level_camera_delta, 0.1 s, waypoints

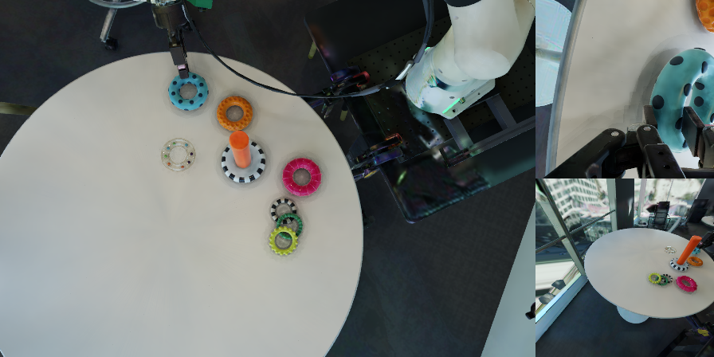R -204 1030 479, 14 70 -70, 13 -71 -69, 26. Camera 1066, 0 98 20, 100 0 0

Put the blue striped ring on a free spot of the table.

R500504501500502500474
